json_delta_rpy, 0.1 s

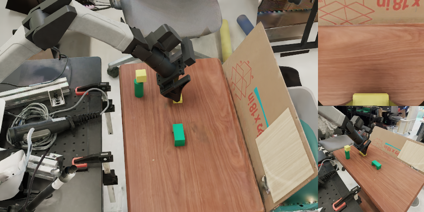R 564 140 21, 63 2 -77, 1 -100 -1, 57. Camera 452 -809 1009, 4 67 -74, 100 -6 0

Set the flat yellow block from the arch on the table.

{"arm": {"position": {"x": 0.7, "y": -0.3, "z": 6.3}, "rotation": {"roll": 0.2, "pitch": -0.3, "yaw": 0.0}, "grip": 1.00}}
